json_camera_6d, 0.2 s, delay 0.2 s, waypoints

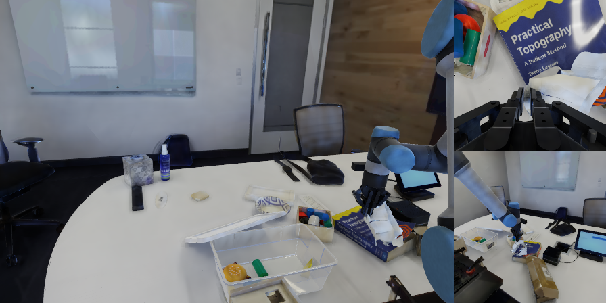R 495 210 993, -4 94 34, 100 1 8, 9. Camera 661, 4 -94 -34
{"arm": {"position": [0.495, 0.210, 0.993], "rotation": [-0.076, -0.344, 0.936, 0.996, 0.008, 0.084], "gripper": 0.009}}

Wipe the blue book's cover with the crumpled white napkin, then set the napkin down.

{"arm": {"position": [0.487, 0.212, 0.994], "rotation": [-0.079, -0.337, 0.938, 0.996, 0.007, 0.086], "gripper": 0.000}}
